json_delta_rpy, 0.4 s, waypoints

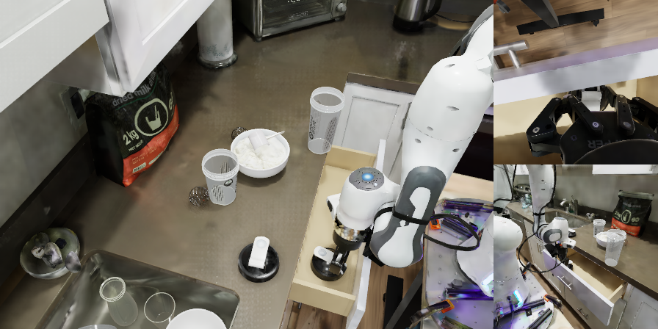R 348 86 -130, 0 0 -100, 17 99 0, 59. Camera 402 688 836, 23 -65 -72, -94 -33 0

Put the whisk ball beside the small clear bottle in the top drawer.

{"arm": {"position": {"x": 5.0, "y": 0.0, "z": 67.7}, "rotation": {"roll": -0.1, "pitch": -0.2, "yaw": 0.0}}}
